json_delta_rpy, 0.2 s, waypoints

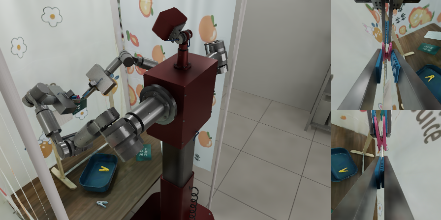R 545 61 441, 44 62 -65, 86 -8 50, 1. L 544 123 453, 23 -84 -49, -86 7 -51, 14. Camera -437 756 1142, 46 -68 -58, -83 -56 0

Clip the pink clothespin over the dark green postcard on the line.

{"right": {"grip": 0.00}, "left": {"position": {"x": 0.0, "y": 0.1, "z": 0.0}}}
